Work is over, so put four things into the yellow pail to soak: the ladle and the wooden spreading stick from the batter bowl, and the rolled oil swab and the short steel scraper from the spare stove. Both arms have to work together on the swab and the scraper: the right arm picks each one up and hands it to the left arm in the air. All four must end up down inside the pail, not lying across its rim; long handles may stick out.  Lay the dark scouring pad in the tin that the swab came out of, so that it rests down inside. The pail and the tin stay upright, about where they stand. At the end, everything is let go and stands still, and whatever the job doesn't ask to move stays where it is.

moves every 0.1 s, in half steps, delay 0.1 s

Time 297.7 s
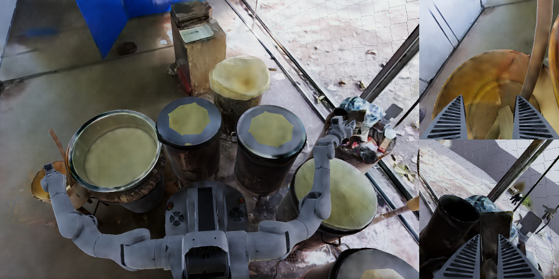C556 R696760465569528567568441455029e601749330 L269808394444574537575527560094e368719303

R410414467498470496490 L543388481504500502500
R383454457493464489490 L549396484504498502500e493498429
R373480455491462487490 L555400490508496503500e496522440
R367506452491460489490 L581424496514504499500
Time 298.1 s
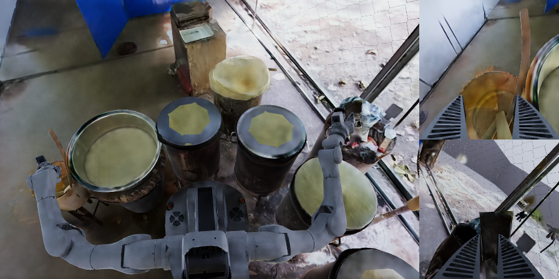C556 R676742458553525581574439471029e610748313 L278780393442569542573522565094e366717287

R365518452491460489490 L592430501516510499500
R361526454493460489490 L607456492516518499500
R361524454495460492490e495528409 L621458495522526498500
R363524452495462492490e488526415 L631476490522532496500e524550391
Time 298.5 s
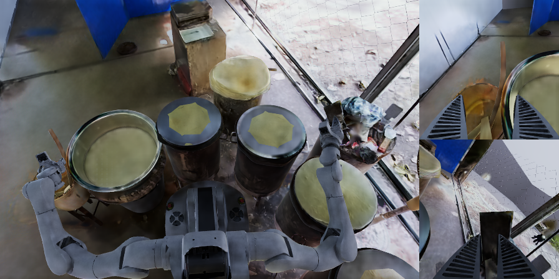C556 R648742448529525592574433494029e613750293 L298762394447560560580512559094e368727271

R367516452499462492490 L639482490525538494500e531532384
R367514452501462492490 L637492486523540494500
R369514450501462492490 L636494484523542492500
R369512450501462490490 L636492484525544488493e546510397
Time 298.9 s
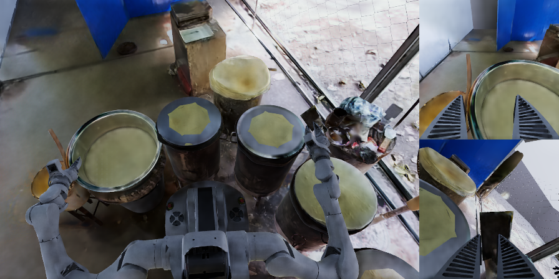C556 R621744439505524597569429514029e611754278 L327756393471549583594499533094e375735250

R371510452503462490490 L636492482525544484493e545498407
R371508452503464492490 L632496480521546484491
R371506450503464492490 L630490479519546481500
R371504450505462490490 L630486481518546479493
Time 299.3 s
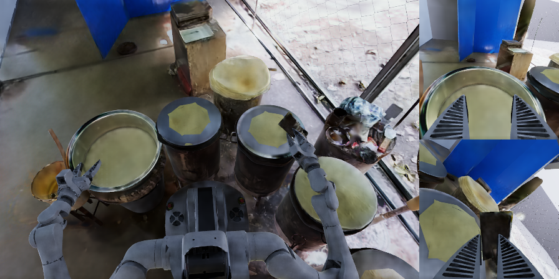C556 R594747430480523595558424530029e608754268 L356753390508535593599483498082e382736237

R373504453507462490490 L628486483518544479500
R371504452507462492490e489506483 L626484483514544479493
R365508450504462494490e491508491 L626482483511544481500
R367504452506464494490 L627482485507542482493
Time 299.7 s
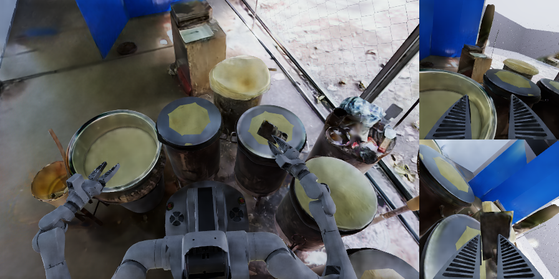C556 R568748420457521588544420541029e607755264 L385750386543522587588470464073e382736235

R367502452509462493490 L629482485505540482500
R367502450509462493490 L631480486503538484500
R369504450507462492490 L631478486503536486500
R367502452508462495490 L635478486501534492500
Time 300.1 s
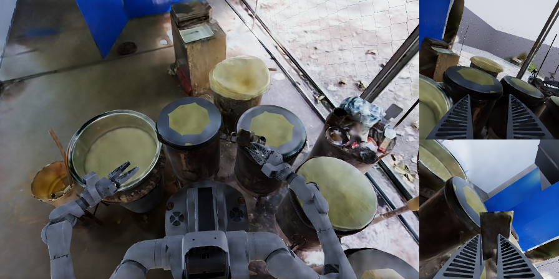C556 R541750410436519574529417547028e608754266 L412747383568514572571461441068e379735241

R367500452510462495490 L635478486500530496500e480486529
R371496452510462495490 L639486492500526498500
R371496452510462495490 L637492496500522500500
R373496455512464495490 L634490510500518500500
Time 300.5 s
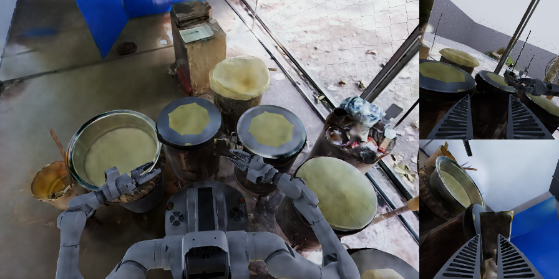C556 R514751400419518556514414548028e611753275 L440745381580513558558458430068e375734248

R375494457512464497490e514490579 L633492520500516500500
R402492467510472497490e511492571 L600492525504510502500
R433484481510480497490 L570492529504506502500
R465488489506490498490 L535494521
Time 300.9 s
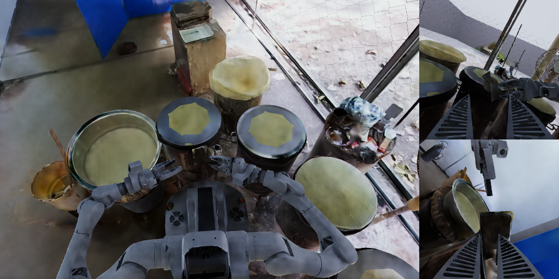C556 R493752392410517539503411546028e613751286 L462746385585514551552457426068e372734257

R490488499504496500490 L509490509
R498494500 L500494504
R498496498 L500496502
R498496498 L500496502
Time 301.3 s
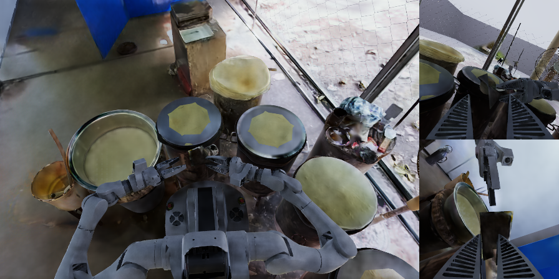C556 R492752392409517538502410544028e614750290 L463745386585514551552458425068e371733260

R498496498 L500496502
R498496498
hold
hold
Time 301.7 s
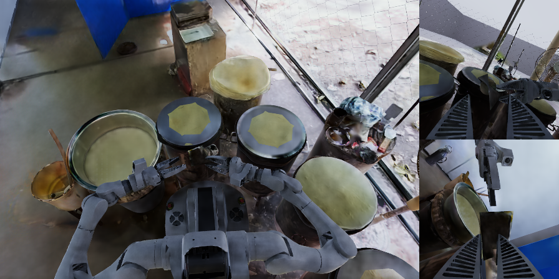C556 R492751392409517538502410544028e614750290 L463745386585513551552458425068e370733262

hold
L515502511496498496500
L530506522490496493500
L548506532492498495493
L559506538496500500493
L552498534
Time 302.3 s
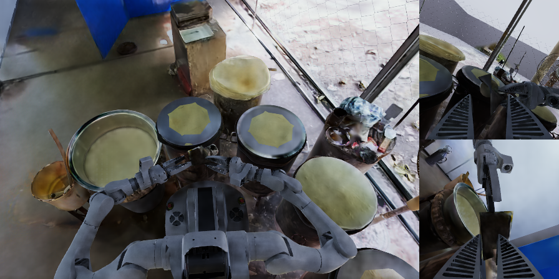C556 R492751392409517538502410544028e614750290 L473748392584513552551451429060e369733268

L540494529
L525496518
L513494511
L506496504502500500460
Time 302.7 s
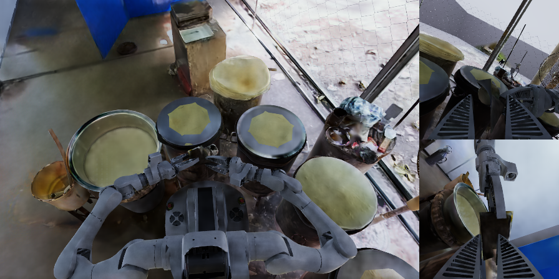C556 R492751392409517538502410544028e614750290 L478748396584514552551452429060e368731275

L502496502502500500460
L500498500500500500468
L500500500500500500481
L500500500500500500481
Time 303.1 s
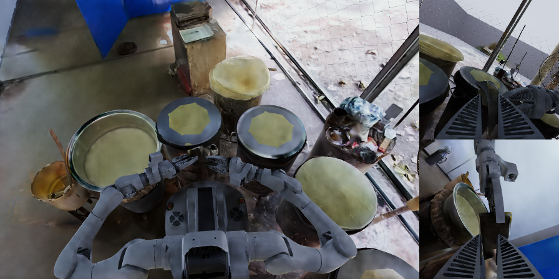C556 R492751392409517538502410544028e614750290 L479747396584513552551452429028e368731276

L500500500500500500481
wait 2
R500502500500500500539
R500500500500500500539
R531496490500502500530
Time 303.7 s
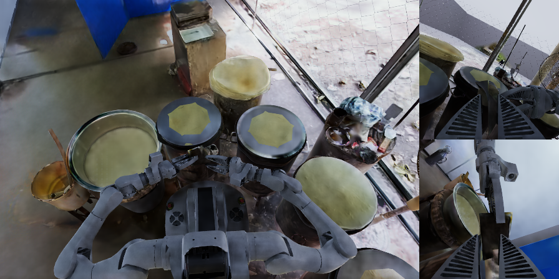C556 R492751392409516538502410544047e614750289 L479747396584513552551452429027e368731276

R559494482498504500507
R596504475490512501500 L471498490500498502490
R624504475484520503500 L443498478502496502490
R634510478478528504500 L410516469500490504490
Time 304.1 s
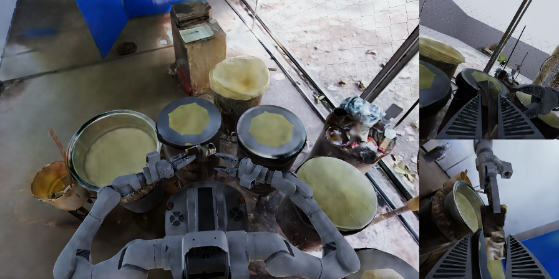C556 R510747388412517544506412546065e612751275 L473745395583513554553455428027e369732270

R635512486476532504500 L382524471497482508490
R639516494473536508500 L371534481495476510490
R640516500473540508500e463494409 L373538487497476510490
R642516502473542510500 L372534493499474510490
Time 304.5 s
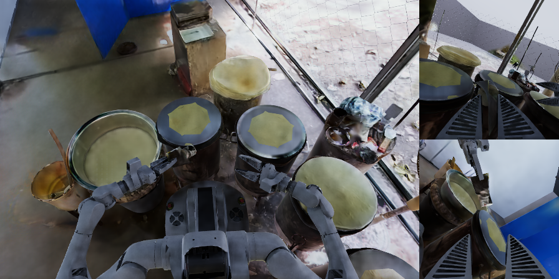C556 R538747387424522561522420556065e606750255 L447748392573518566567461437027e373734253

R642514504473544512500 L368532500497472510490
R644516505473546514513 L365534502497470512490
R642514502475546514513 L365534504497470512490
R642514504475548514517 L365532506495468512490
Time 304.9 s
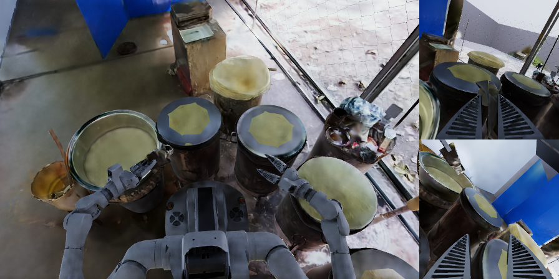C556 R562747388440526576544432559073e601748243 L423752393558523578580467450027e378735242

R644514509475550514512 L361532508495466514490
R644514509475552516516 L363532508495466514490
R642514508475552516512 L363532508493466512490
R642516506477552516516 L361530508491464511490
